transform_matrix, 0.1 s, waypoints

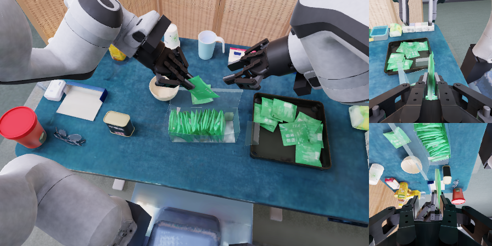R 391 1 360, 5 71 -70, -100 5 -2, 36. L 375 107 302, -5 -81 -58, -100 6 0, 9. Camera -4 -3 810, 45 15 -88, 31 -95 0
right matrix: -0.021 -0.999 0.049 0.391 -0.704 0.049 0.708 0.001 -0.710 -0.020 -0.704 0.360; gripper: 0.036
left matrix: -0.033 -0.998 -0.052 0.375 -0.578 0.062 -0.814 0.107 0.816 0.004 -0.579 0.302; gripper: 0.009

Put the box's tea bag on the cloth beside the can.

right matrix: -0.043 -0.999 0.022 0.381 -0.837 0.048 0.544 -0.065 -0.545 0.005 -0.839 0.340
left matrix: 0.031 -0.994 -0.104 0.334 -0.668 0.057 -0.742 0.168 0.743 0.093 -0.662 0.292; gripper: 0.000
